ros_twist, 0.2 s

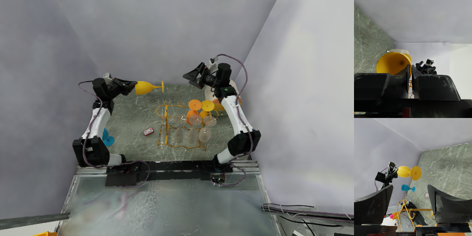R 401 -100 409, 64 76 -14, 37 -46 -81, 87. L 408 212 364, 82 -57 -7, 3 -9 100, 4. Camera -193 1 961, 52 -4 -85, -2 -100 4

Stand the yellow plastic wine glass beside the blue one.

right_twist: {linear: {x: -0.090, y: -0.036, z: -0.009}, angular: {x: -0.59, y: -0.57, z: 0.44}}
right_gripper: {position: 0.087}
left_twist: {linear: {x: -0.038, y: 0.122, z: -0.077}, angular: {x: 0.89, y: 0.13, z: -0.03}}
left_gripper: {position: 0.000}
